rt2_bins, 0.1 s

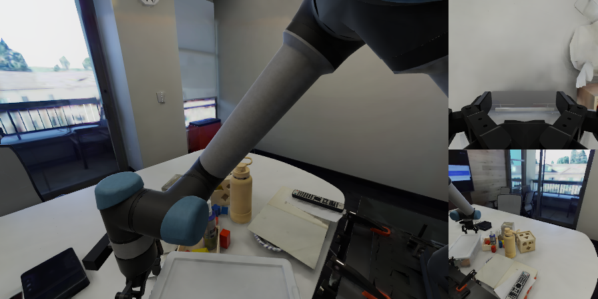R 548 356 102, -1 0 -100, 55 -83 0, 85. Camera 229 449 563, 59 -72 -36, -78 -63 -2

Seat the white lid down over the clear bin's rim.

0 129 129 132 128 128 128 0
